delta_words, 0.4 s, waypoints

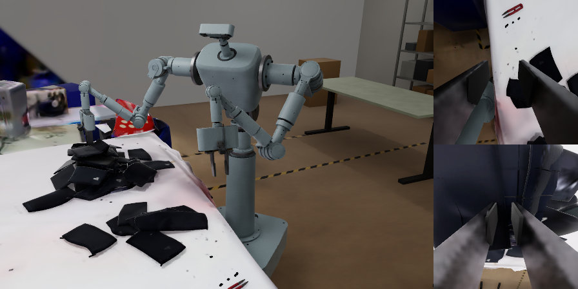R -706 717 1997, -1 100 -1, -54 0 84, 21. L 14 601 1338, 7 97 -23, -95 0 -30, 44. Base. Head 0 66. Camera 912, 0 34 94, 100 0 0

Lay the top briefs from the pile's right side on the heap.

R right 1 down 2 tipaway 0 open 11 L open 1 B500500500 E500499
